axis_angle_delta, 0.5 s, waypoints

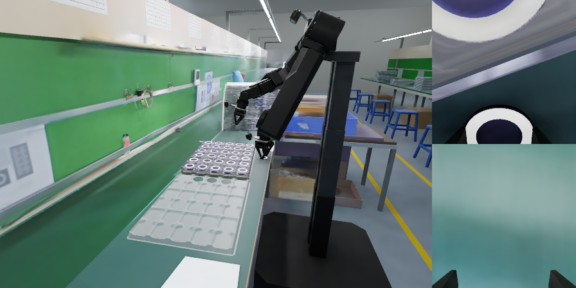R 386 -245 125, 26 5 -96, 18 -98 -1, 57. L 195 -2 12, 1 0 -100, -33 -94 0, 38. Camera 113 1248 472, 25 -92 -31, -97 -26 0

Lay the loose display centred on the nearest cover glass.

right position: 0.0 0.0 0.0; gripper: 5.7
left position: 0.0 0.8 4.3; rotation: 0.65 0.58 0.48 0.5; gripper: 3.4
